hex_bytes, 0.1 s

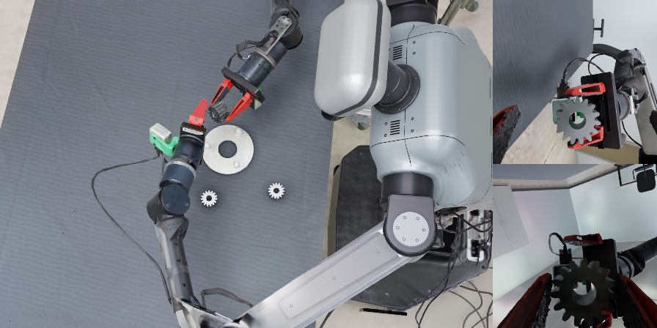R -49 1137 477, -63 16 -76, 72 -26 -64, 42. L -88 1115 443, 23 37 90, 13 -93 35, 90. Camera 1408, 0 96 29, 100 0 0

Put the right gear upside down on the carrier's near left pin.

800800800800800800B277A67F887D7FE7F57FE000
